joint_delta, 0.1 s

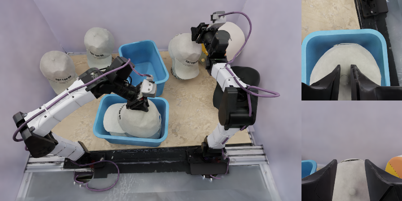R joints -2 95 72 32 -14 10, 537 -276 357, 97 20 15, 22 -97 -13, 46. L joints -51 82 88 -56 38 35, 146 -17 286, -18 -77 -61, -98 20 4, 16. Camera -171 -28 893, 50 -1 -87, -4 -100 -1

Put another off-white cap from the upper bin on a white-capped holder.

L495557707385492485484
